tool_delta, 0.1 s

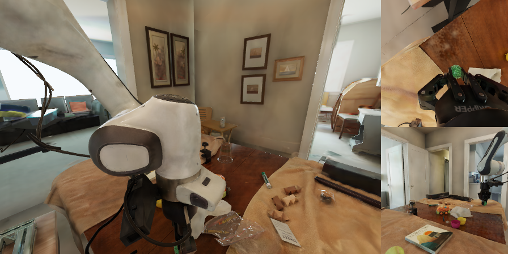R -26 370 256, 0 100 1, -29 -1 96, 28. Camera 476, 0 29 96, 100 1 0

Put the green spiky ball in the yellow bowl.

R499504501500500499473
